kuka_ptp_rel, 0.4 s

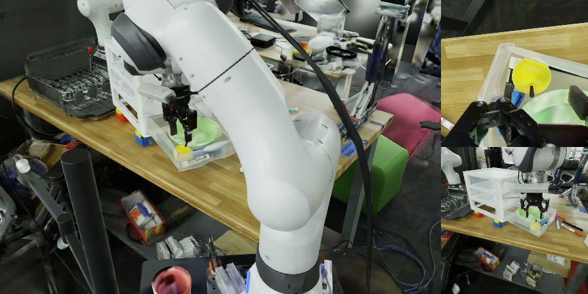R joints 61 42 -47 -105 37 121 47, 566 204 130, -16 -1 -99, 78 61 -13, 65. Camera -531 169 793, 84 -7 -54, -8 -100 0

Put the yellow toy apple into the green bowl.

PTP_REL {A1 -1.09, A2 2.20, A3 1.24, A4 1.27, A5 0.14, A6 -0.34, A7 0.55}
GRIP(65.1)
